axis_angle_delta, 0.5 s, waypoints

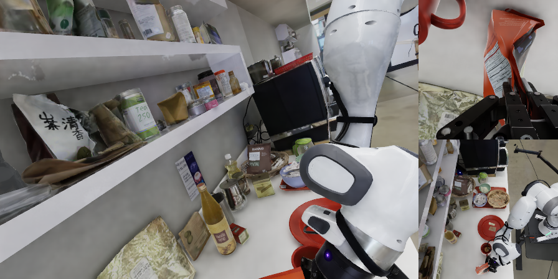R 526 373 104, 61 31 -73, -52 85 -8, 10. Camera 391 630 548, 57 -80 -21, -80 -48 -36

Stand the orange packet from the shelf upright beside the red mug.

position: 0.8 0.1 0.2; rotation: 0.61 -0.22 -0.76 1.3; gripper: 0.0
